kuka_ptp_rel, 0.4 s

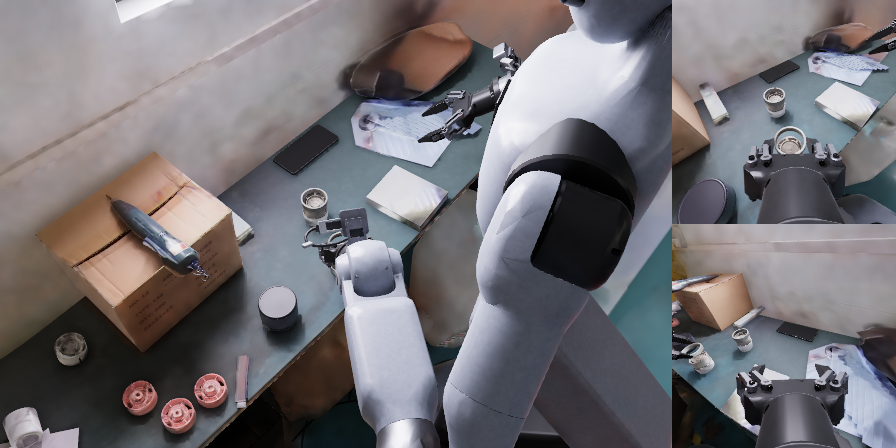R joints -117 73 71 135 24 -32 -37, 297 -334 189, 79 20 -58, 24 -97 -1, 90. L joints 54 -43 18 -124 -36 40 -3, 346 -25 113, 42 -64 -65, -83 -56 2, 56. Camera 36 691 1018, 28 -62 -74, -91 -41 0

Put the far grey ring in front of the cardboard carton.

L: PTP_REL {A1 0.01, A2 2.58, A3 -2.24, A4 1.09, A5 -2.28, A6 -1.48, A7 0.61}
L: GRIP(45.3)
